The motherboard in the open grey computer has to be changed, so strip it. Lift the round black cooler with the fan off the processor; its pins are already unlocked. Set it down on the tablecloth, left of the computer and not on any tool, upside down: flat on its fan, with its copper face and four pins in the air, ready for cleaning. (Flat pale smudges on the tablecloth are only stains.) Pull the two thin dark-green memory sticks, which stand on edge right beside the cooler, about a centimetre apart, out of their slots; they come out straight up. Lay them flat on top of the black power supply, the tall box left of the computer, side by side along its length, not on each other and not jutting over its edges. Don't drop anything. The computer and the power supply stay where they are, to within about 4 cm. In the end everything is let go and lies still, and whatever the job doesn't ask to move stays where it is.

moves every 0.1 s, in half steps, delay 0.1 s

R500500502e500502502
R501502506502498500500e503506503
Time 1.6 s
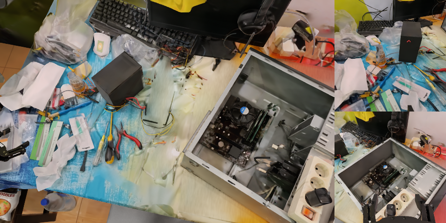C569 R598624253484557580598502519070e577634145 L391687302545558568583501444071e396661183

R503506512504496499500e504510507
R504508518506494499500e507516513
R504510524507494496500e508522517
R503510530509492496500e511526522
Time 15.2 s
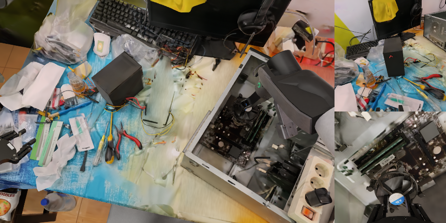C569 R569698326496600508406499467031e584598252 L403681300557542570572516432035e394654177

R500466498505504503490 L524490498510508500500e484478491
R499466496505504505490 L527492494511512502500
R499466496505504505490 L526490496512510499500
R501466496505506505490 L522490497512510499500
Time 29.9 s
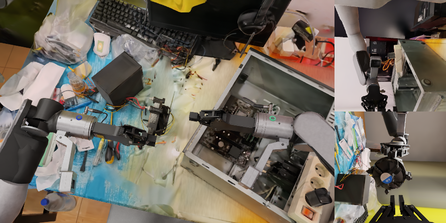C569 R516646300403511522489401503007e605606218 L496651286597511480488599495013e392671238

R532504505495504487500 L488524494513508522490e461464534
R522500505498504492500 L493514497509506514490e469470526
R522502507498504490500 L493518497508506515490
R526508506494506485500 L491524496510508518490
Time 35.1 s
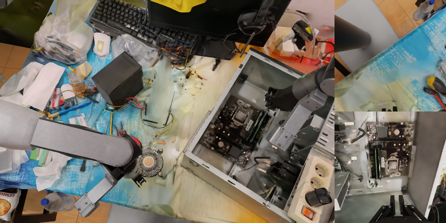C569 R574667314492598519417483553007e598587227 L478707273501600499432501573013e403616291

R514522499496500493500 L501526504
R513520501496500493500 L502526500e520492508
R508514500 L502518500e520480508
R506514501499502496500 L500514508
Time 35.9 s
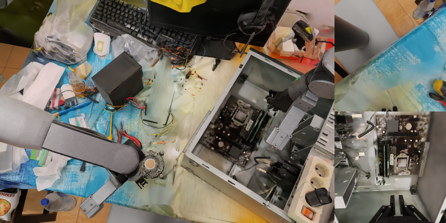C569 R578673315501599517416491554007e597588230 L478715272500600500432500574013e408615293

R504512501499500496500 L499512506
R506510501 L501510506
R502506500 L501508506
R502508500500500498500 L501508504
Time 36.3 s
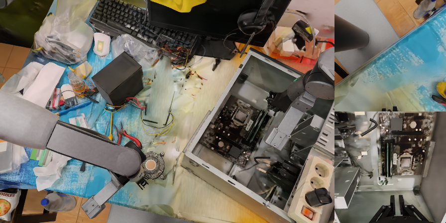C569 R580675315504599516416494554007e597589231 L479717272500600500432500574013e411613294

R504510499 L501508504e509494502
R502510500498500499500 L500508502e511492504
R502510500 L499506506
R504508499500500498500 L500506508
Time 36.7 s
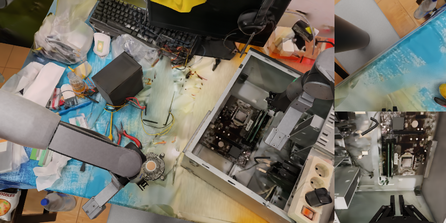C569 R581676316505599516416496554007e597590231 L479719271500600499432501574013e412613294

R506508499499500496500 L502506508
R501508498 L501506506
R501510498 L501506504
R504510499 L501506504
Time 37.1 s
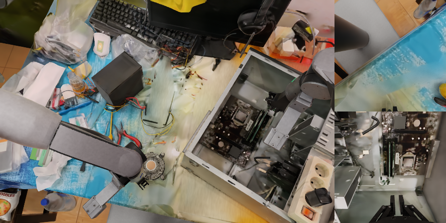C569 R581677316507599516416497554007e596590232 L479719272500600500432500574013e412613294

R504508499500500498500 L501506504
R506508499 L501506504
R504508499498500499500 L501506504
R501510498 L501506504
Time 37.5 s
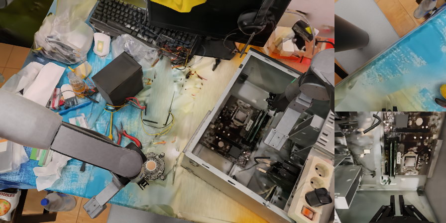C569 R582678316508598516416498554007e596590232 L479720272500600500432500574013e413614294

R501508498500500498500 L501506504
R503508497 L501504504
R501506498 L499504504
R501504498 L499502504
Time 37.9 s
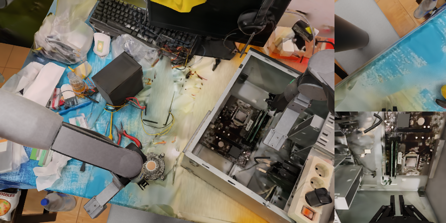C569 R582679316509598515416499554007e596590233 L479721272500600500432500574013e413614294

L501502504e507494503
L501502504e507494503
L499502504
hold
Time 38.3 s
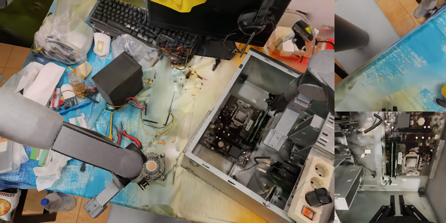C569 R582679316509598515416499554007e596590233 L479721272500600500432500574013e413614294

hold
L499502502500500500524
L499502502500500500524
L500500500500500500519
hold
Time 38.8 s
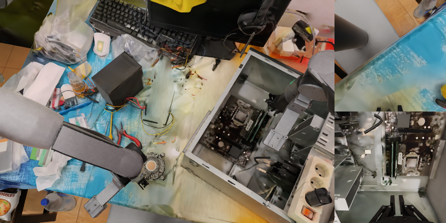C569 R583679316509598515416499554007e596590233 L479721272500600500432500574033e413613294

hold
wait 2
L500486498
L500476498
L502474501
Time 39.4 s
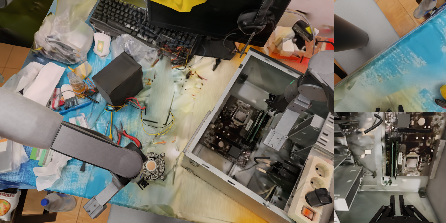C569 R583679316509598515416499554007e596590233 L479720272500600500432500573035e413613294

L502474501
L500472502
L500474502
L499474502
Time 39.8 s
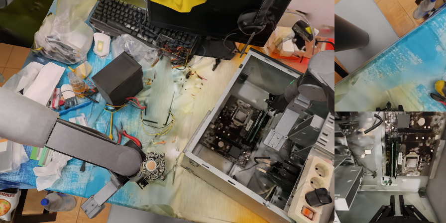C569 R583679316509598515416499554007e596590233 L479715272500600500432500573035e412609294

L494472501
L494476501
L493478504500498498500
L487476505497498497500
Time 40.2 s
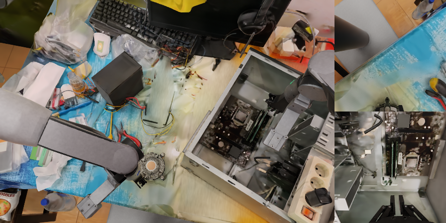C569 R583679316509598515416499554007e596590233 L478710273500600500432500573035e409606293

L489478505
L487480505497498497500
L482480504
L483482506497498497500e473484488
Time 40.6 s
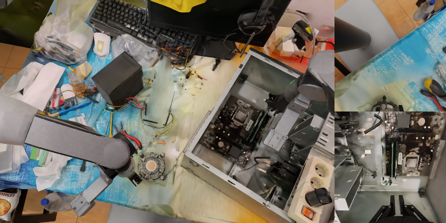C569 R583679316509598515416499554007e596590233 L475706274502600498431503572035e404604291

L484482504
L479480507497498497500
L482482504
L491492504
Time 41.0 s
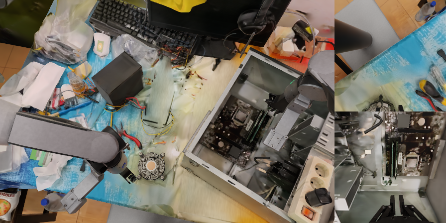C569 R583679316509598515416499554007e596590233 L471702275505600496430506572035e398601289

hold
hold
hold
R503540503e495514515
R506632507498502499500e493550539
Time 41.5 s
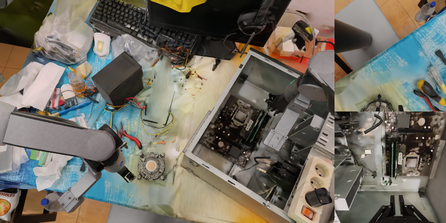C569 R583680316509598516416499554007e596592234 L471702275505600496430507571035e396600288

R507706494e486582555
R499686478494498501500e489578542
R499594478e494540518
R499524494
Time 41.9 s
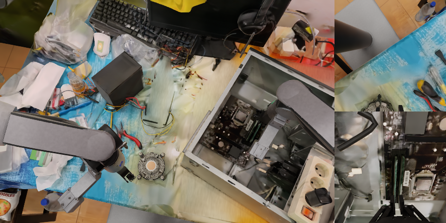C569 R584711315509599515416500554007e594603241 L471702275505600496430507571035e396600288

R499500504
hold
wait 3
R500506500
R500514500
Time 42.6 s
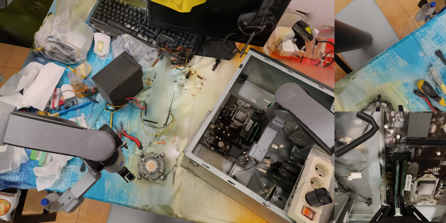C569 R584713315509599515416500554007e594604241 L471702275505600496430507571035e396600288

R500520500
R500520498e505526497
R501520498e507528494
R499520496
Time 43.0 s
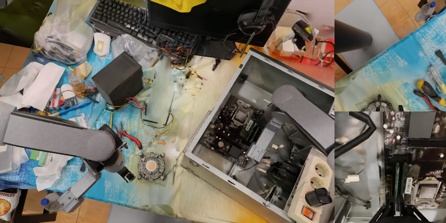C569 R584716316510598515416500554007e594607242 L471702275505600496430507571035e396600288

R499512496
hold
R499498502500500500494
R499498502500500500494
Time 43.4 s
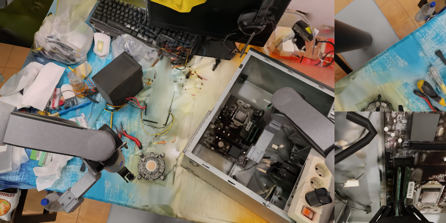C569 R584718315509599514416500554005e594609241 L471702275505600496430507571035e396600288

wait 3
R500494502
R500490502
R500480500
R500470502
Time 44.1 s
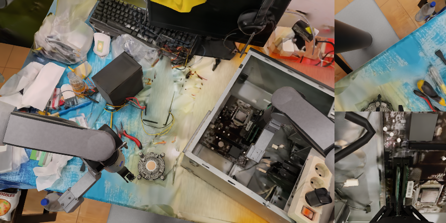C569 R584717315509599514416500554003e594608241 L471702275505600496430507571035e396600288

R500468502
R499468502
R498472500
R498482500
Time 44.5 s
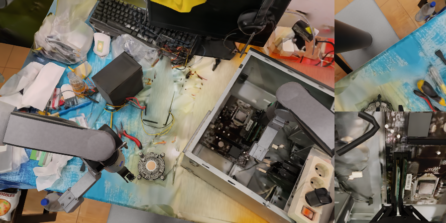C569 R584711315509599514416500554003e595606240 L471702275505600496430507571035e396600288

R498494500
hold
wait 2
R486476518505502505498e501494498
R451412565517510519498e500484498
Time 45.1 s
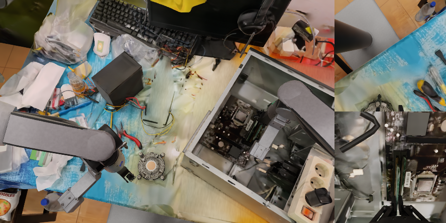C569 R583709316509599515416499554003e596605239 L471702275505600496430507571035e396600288

R417334612528518532498e499472496
R400280626536516541498e497464497
R405280604534510539498e499466494
R436342562523506528498e499476494
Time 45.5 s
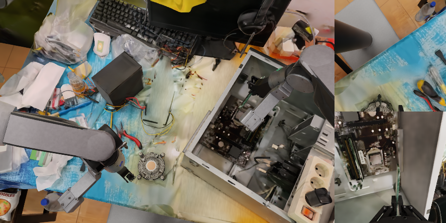C569 R566677335488594532426470560003e595600239 L471702275505600496430507571035e396600288

R475430526511502512498e500488498
R497486505
hold
hold
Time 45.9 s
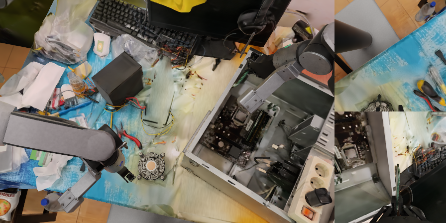C569 R561663340480590539430459558003e595598238 L471702275505600496430507571035e396600288

hold
R491504504e497500505
R461512519503502503498e488504519
R421522539506502509498e476508536
R382536550509500512498e463516554
R351546555511502514498e451522565
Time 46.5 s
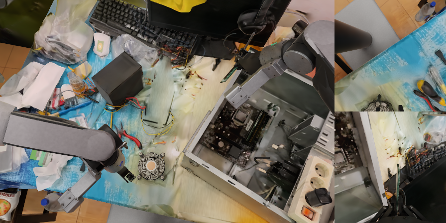C569 R550665346477587543433454558003e591599243 L471702275505600496430507571035e396600288

R325554553512502516498e439530572
R303556546515500519498e429538572
R293554536517500521498e422546570
R292550522517500521498e414552563
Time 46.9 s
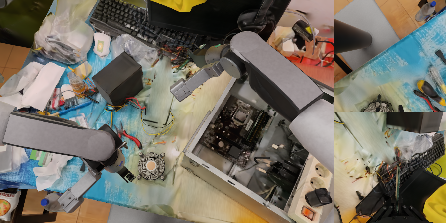C569 R516673358468578554442439554003e579605256 L471702275505600496430507571035e396600288

R296542507517500521498e412552553
R309532491517502521498e415550542
R331524482515500519498e421548533
R358516474512500516498e431542522
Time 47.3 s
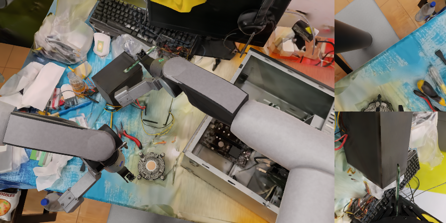C569 R477679361459564565453424545003e563614266 L471702275505600496430507571035e396600288

R396508477509500512498e448532514
R434504482506500507498e469520507
R473502492e486508503
R493500497
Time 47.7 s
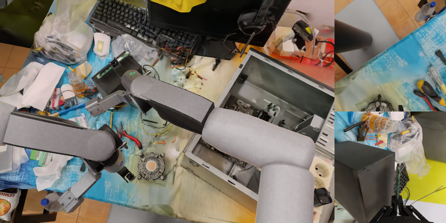C569 R459681357456557569459419541003e554619269 L471702275505600496430507571035e396600288

hold
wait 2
R498506500
R499510502
R499514504
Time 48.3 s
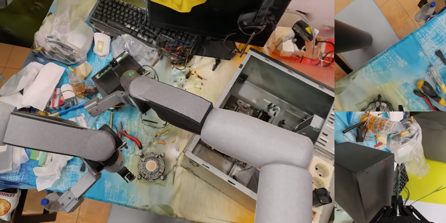C569 R459681358456557569459418540003e553620269 L471702275505600496430507571035e396600288

R499516504
R499518502
R499518502
R498514500
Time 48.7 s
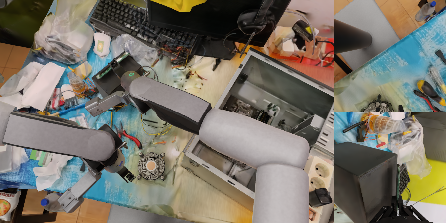C569 R459683359455556569459418541003e552621269 L471702275505600496430507571035e396600288

R500512500
R500508498
R500506498e503512497
R500504498500498500514e503510497
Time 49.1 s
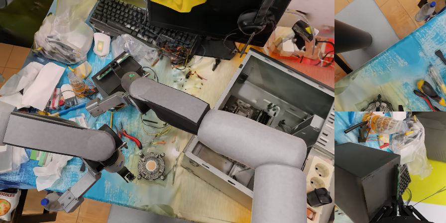C569 R459685359455556569459418540003e552622269 L471702275505600496430507571035e396600288

R500504498499500502508
R502502501500500500505
hold
hold
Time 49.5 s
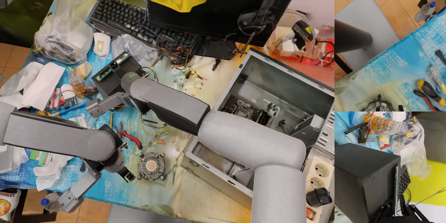C569 R458685359455556569459418540010e552623269 L471702275505600496430507571035e396600288

hold
R503498497
R507496494
R508492492
R509490494
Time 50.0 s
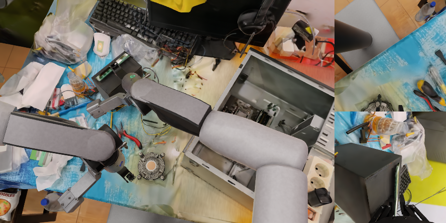C569 R459685358455557569459418540010e553623269 L471702275505600496430507571035e396600288

R507482494500500500508
R507474496500500500508
R504478499500500502505
R500488502
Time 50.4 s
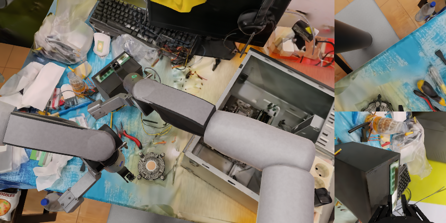C569 R461682356455557569459418540016e555621269 L471702275505600496430507571035e396600288

R500496500
R498496500
R498496500
R498496500
R500496500
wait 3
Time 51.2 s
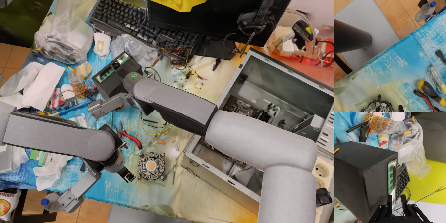C569 R461682356455557569459418540017e556621268 L471702275505600496430507571035e396600288

hold
R509500504500500498500e504496499
R537500508497500495500e518488496
R577502513491498488500e537476489
R619498517486498483500e556466483
R652490518483500481500e568456474
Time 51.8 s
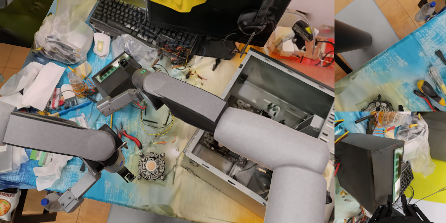C569 R470682357456562565454423543017e561618267 L471702275505600496430507571035e396600288

R678478514483500479500e578450463
R697468501482498477500e582448454
R707458489482500477500e583448444
R710450474482500477500e580452436
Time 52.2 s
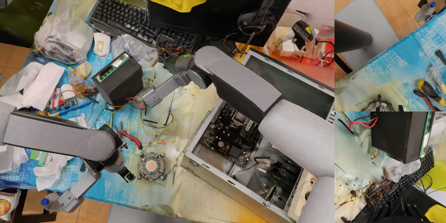C569 R505678357465577554442437552017e576608259 L471702275505600496430507571035e396600288

R700446459485498479500e572456430
R688446452488500482500e564462430
R666452447488500484500e554472432
R634458448491500486500e540480443
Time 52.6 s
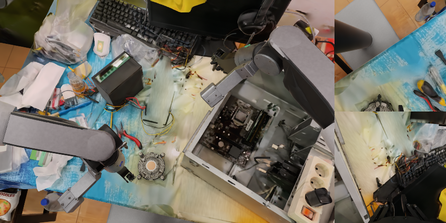C569 R539669349474586544434451556017e589601247 L471702275505600496430507571035e396600288

R599468458494500491500e529486456
R560482474495500495500e516492474
R526494490e506498490
R508500498
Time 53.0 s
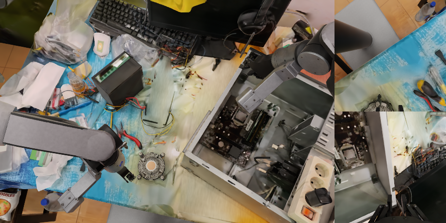C569 R560663340480590539430459558017e595598238 L471702275505600496430507571035e396600288

hold
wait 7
R512534491497498495500e500506502
R541616466487496478500e499518506
R573704427473492463500e497534515
